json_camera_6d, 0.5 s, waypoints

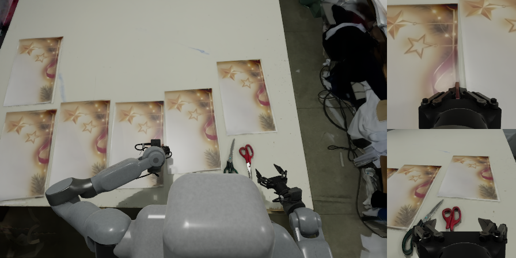R 327 175 1103, -22 -49 84, 97 -23 12, 89. L -164 94 1279, -2 -12 99, 100 -5 2, 9. Camera 1233, 0 -38 -93
{"right": {"position": [0.327, 0.175, 1.103], "rotation": [-0.130, -0.840, -0.526, 0.966, -0.228, 0.124], "gripper": 0.089}, "left": {"position": [-0.164, 0.094, 1.279], "rotation": [-0.044, -0.992, -0.120, 0.999, -0.046, 0.017], "gripper": 0.009}}

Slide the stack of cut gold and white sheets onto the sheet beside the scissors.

{"right": {"position": [0.327, 0.175, 1.103], "rotation": [-0.130, -0.840, -0.526, 0.966, -0.228, 0.124], "gripper": 0.089}, "left": {"position": [-0.161, 0.090, 1.267], "rotation": [-0.042, -0.993, -0.113, 0.999, -0.045, 0.016], "gripper": 0.000}}
